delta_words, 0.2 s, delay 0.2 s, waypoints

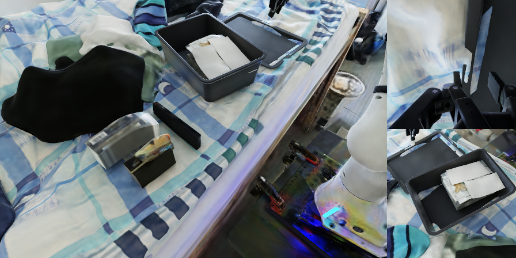R 323 482 1032, -18 97 18, -73 0 -68, 40. Camera 563, -3 76 64, 100 3 0

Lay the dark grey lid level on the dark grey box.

R left 3 down 44 away 3 tipaway 0 close 1
